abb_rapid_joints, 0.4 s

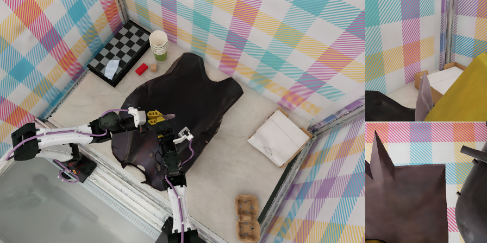R joints 42 81 43 38 -9 90, 316 15 287, 64 77 -1, -1 0 -100, 81. L joints -39 75 42 35 7 0, 326 19 310, 70 -71 3, -71 -70 0, 10. Camera 110 -223 1293, 24 16 -96, 55 -83 0
T_ROB_R: MoveAbsJ [42.3,80.5,42.7,37.8,-8.6,90.2], vmax, fine, tool0;
T_ROB_R: g_MoveTo 81.3;
T_ROB_L: MoveAbsJ [-39.0,75.2,42.1,35.4,6.8,0.0], vmax, fine, tool0;
T_ROB_L: g_MoveTo 10.2;

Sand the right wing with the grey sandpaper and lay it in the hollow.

T_ROB_R: MoveAbsJ [35.5,63.2,32.6,30.6,-10.0,90.0], vmax, fine, tool0;
T_ROB_R: g_MoveTo 82.1;
T_ROB_L: MoveAbsJ [-39.1,75.1,40.9,35.1,6.2,0.3], vmax, fine, tool0;
T_ROB_L: g_MoveTo 0.0;
